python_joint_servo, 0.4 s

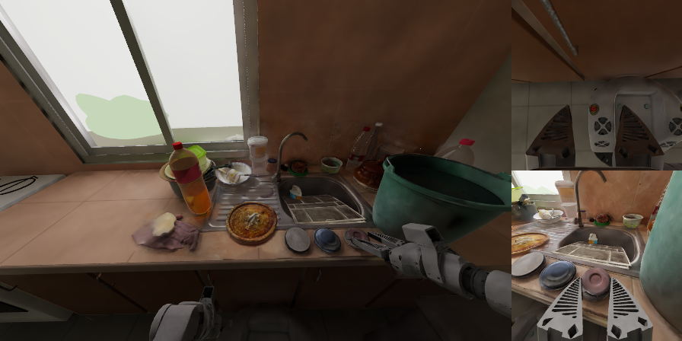R joints -113 -27 47 -147 39 -40 22, 367 -351 44, 76 24 -61, 30 -95 0, 65. L joints 88 0 0 -123 0 75 1, 198 228 -303, 17 1 -98, 0 -100 0, 119. Base. Camera 50 28 556, 84 4 -55, 2 -100 -3
right.servo_j([-1.981, -0.467, 0.828, -2.559, 0.689, -0.697, 0.386])
right.gripper.move(0.065)
left.servo_j([1.535, -0.003, 0.004, -2.147, -0.004, 1.308, 0.014])
left.gripper.move(0.119)
base.move(0.000, 0.000, 0.000)

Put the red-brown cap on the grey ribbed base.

right.servo_j([-1.983, -0.467, 0.823, -2.555, 0.684, -0.690, 0.387])
right.gripper.move(0.062)
